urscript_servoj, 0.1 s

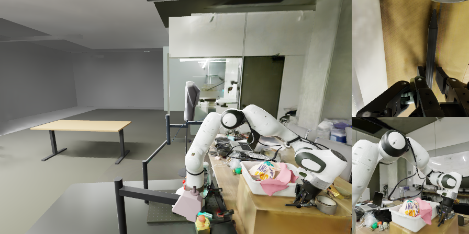R joints -15 23 -10 -103 15 108 150, 528 -196 280, -22 27 -94, -5 -96 -26, 17. Camera -115 -976 913, -1 98 -20, 100 1 0
servoj([-0.2668, 0.4100, -0.1830, -1.8047, 0.2613, 1.8877, 2.6231])
rq_move(205)

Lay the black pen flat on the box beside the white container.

servoj([-0.2734, 0.3920, -0.1992, -1.8308, 0.2607, 1.9041, 2.6083])
rq_move(183)
